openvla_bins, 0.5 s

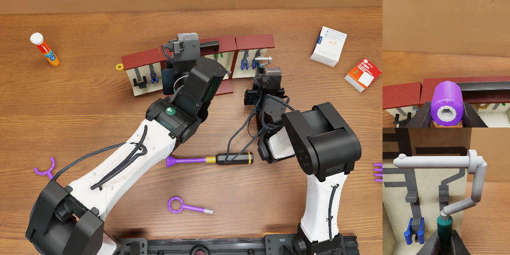R 197 -159 932, -3 -90 44, 100 -3 1, 10. L -24 -162 751, -16 -71 69, 99 -12 10, 26. Camera 919, 0 -32 -95

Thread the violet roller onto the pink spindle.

128 128 128 128 128 128 0 151 96 162 88 131 134 0
